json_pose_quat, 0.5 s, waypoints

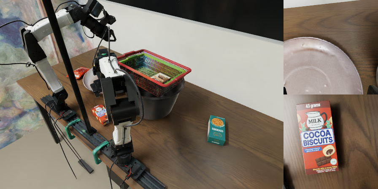R 144 4 196, 13 37 -92, 95 -30 1, 85. L 370 182 362, 72 -9 -69, -12 -99 0, 59. Camera -283 -571 759, 60 48 -64, 63 -77 1
{"right": {"position": [0.144, 0.004, 0.196], "rotation": [0.114, -0.790, -0.580, -0.165], "gripper": 0.085}, "left": {"position": [0.370, 0.182, 0.362], "rotation": [0.022, 0.917, -0.057, 0.395], "gripper": 0.059}}

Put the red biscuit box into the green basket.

{"right": {"position": [0.133, 0.014, 0.171], "rotation": [0.126, -0.763, -0.617, -0.148], "gripper": 0.086}, "left": {"position": [0.369, 0.182, 0.362], "gripper": 0.060}}
